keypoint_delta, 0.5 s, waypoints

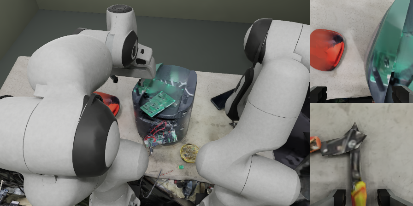R 421 959 684, 8 100 -1, 7 0 100, 39. L -97 669 660, 0 100 -1, 99 0 -16, 78. Camera 971, 0 77 64, 100 0 0

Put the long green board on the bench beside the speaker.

R400340471521501468477500543 L452500495500500521498499478
